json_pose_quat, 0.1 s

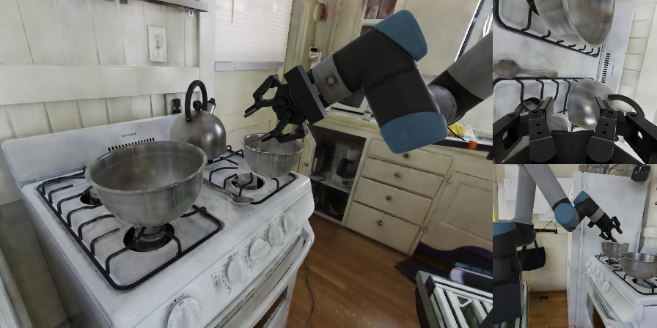R 564 -108 203, 78 -14 -61, 61 -4 79, 50. Camera 406 381 340, 31 -86 -41, -93 -37 6
{"arm": {"position": [0.564, -0.108, 0.203], "rotation": [0.349, 0.667, 0.599, 0.274], "gripper": 0.050}}

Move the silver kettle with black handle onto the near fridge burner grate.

{"arm": {"position": [0.574, -0.118, 0.214], "rotation": [0.349, 0.664, 0.601, 0.275]}}
